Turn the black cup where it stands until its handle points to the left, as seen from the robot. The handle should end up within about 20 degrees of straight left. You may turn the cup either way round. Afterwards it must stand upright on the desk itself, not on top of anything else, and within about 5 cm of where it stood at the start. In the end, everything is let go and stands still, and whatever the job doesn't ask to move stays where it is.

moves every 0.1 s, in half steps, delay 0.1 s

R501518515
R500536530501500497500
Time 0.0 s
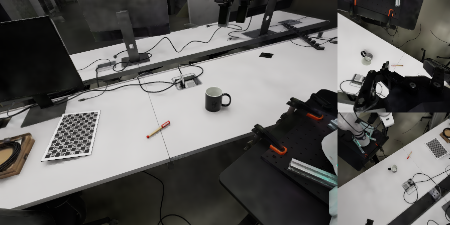C542 R530536355487598487433482428087e621441283

R500560549503500497489
R505576562505500496489
R509584567504498494492
R509586569504498494494
R507586568504498494493
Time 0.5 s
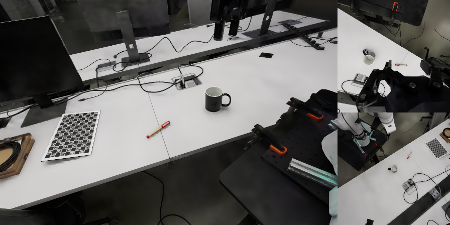C542 R529546363488599489432484428076e614438289

R506582566505498496493
R507582568505496496493
R507582568504496494493
R507578568504496494495
R504578571504498494494
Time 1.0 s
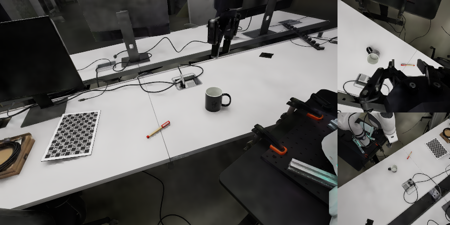C542 R530561373491599492432487428062e603435301

R503580573504498494494
R502578571504498494495
R502582571504496494493
R503582573504496494493
R502582571504496494493
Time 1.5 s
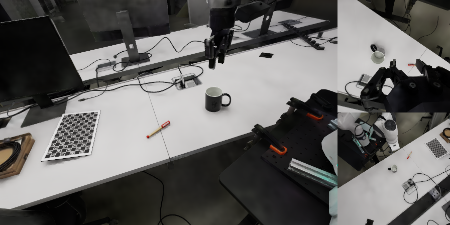C542 R530575384493600494431491428052e591436315

R502582571504496494500
R502584571504496494500
R501584570505496496500
R503586569505498496500
R504582564505498496500
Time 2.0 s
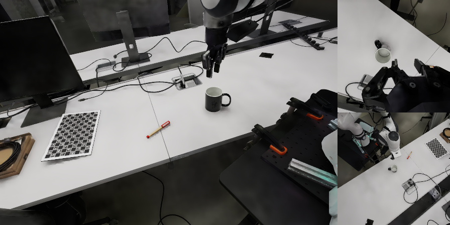C542 R530589394496600497431495427048e580441329

R504574558502496495500
R503562550502496495500
R502552542503496497500
R501542534
R503534527
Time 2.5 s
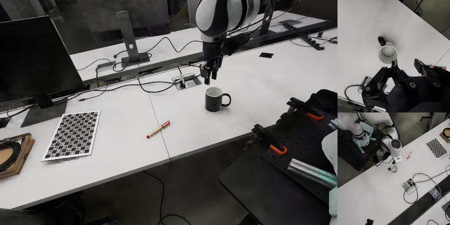C542 R530602402498600498431497427048e572448340

R504528522
R505524521
R505522520504496499500
R504520518
R503520516
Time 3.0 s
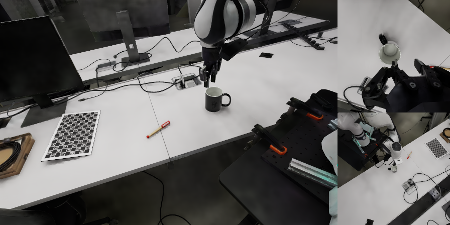C542 R530606404498600499431498427048e569451344

R505516513
R505510513
R506506511
R506502511
R507500508
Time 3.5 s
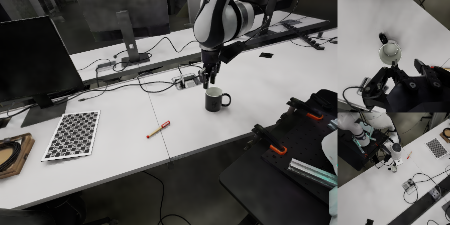C542 R530609405498600499432498427048e568453346

R507500508
R506500506
R504500505
hold
hold
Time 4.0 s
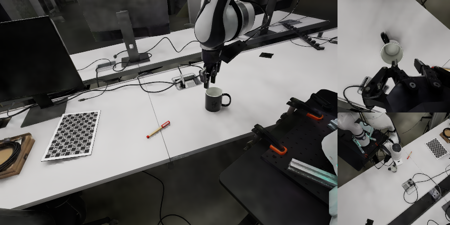C542 R530609406499600500432499426048e568453346

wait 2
R502528499
R501554497
R501576497
R499584498
R496574499
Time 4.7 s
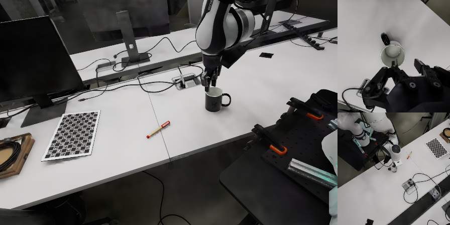C542 R532615406499600501433500426048e566457349

R492562501
R489548500
R489536500
R489528498
R489522498
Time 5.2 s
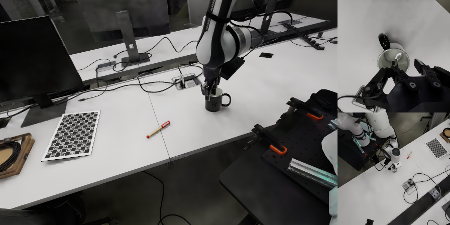C542 R532625406500600501433500426048e562464355

R490516497
R490512497
R492506496498502501495
R492502496498502501495
R492500494499502503492
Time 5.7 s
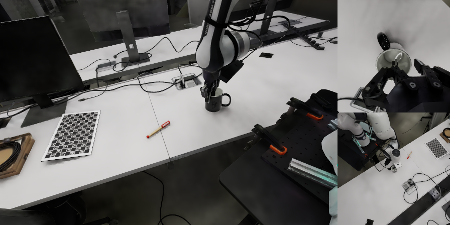C542 R532628407500600501433500426045e561466357

R494498494
R494498494498502501460
R494498494498504501461
R496498495498504501463
R496498495498502501473
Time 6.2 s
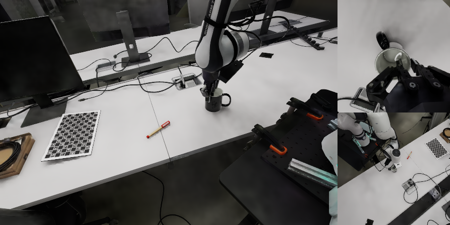C542 R531628407499600500433500426023e561466357

R499498496498500501483
R501498497500500500493
R502498499500500500494
R502498499500500500494
R502498499500500500494
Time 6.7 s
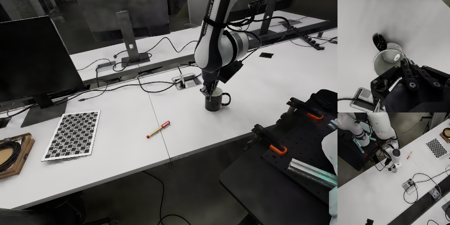C542 R531628406499600500432499426006e561466357

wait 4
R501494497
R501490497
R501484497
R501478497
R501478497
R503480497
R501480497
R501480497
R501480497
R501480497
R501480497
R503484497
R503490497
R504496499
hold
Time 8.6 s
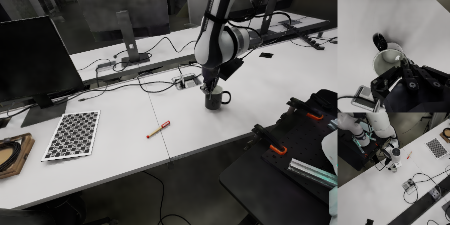C542 R531625406499600500432499426006e562464355

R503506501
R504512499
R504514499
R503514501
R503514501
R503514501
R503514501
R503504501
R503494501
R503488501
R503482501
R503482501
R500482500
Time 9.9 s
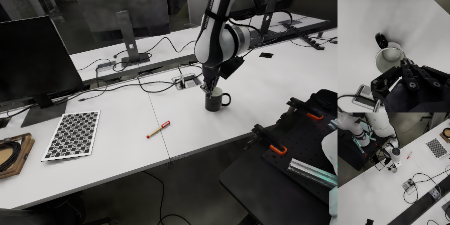C542 R531624406499600500432499426006e562463354

R500482500
R498482501
R498482501
R498482501
R498482501
R496482501
R494482502
R492484503
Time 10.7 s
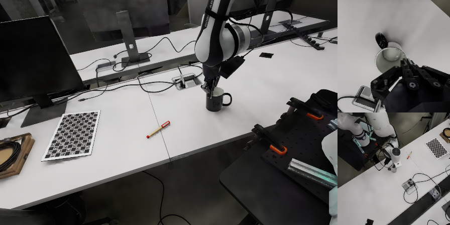C542 R532624406500600499432499427006e562463354

R496488501
R500492500
hold
hold
hold
